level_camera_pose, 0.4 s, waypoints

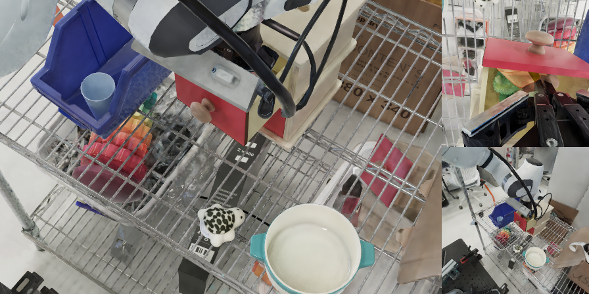R 1 722 509, -6 99 16, -87 -13 47, 6. Camera 910, 0 88 48, 100 0 0
R500680377494599516413487547006

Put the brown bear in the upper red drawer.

R500684378495598519412486546000
